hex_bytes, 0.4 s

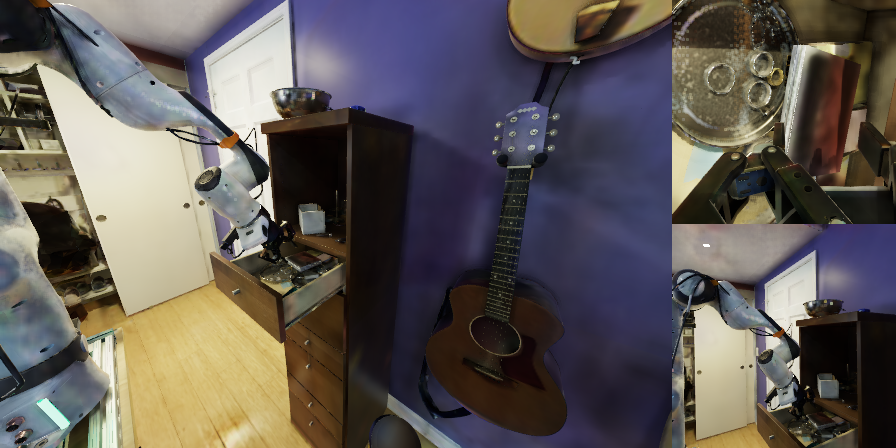R -156 305 655, 37 77 53, 44 -64 63, 56. Camera 489, 0 30 96, 100 0 0

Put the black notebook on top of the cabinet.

83B7A28D38467EC7FC5AC
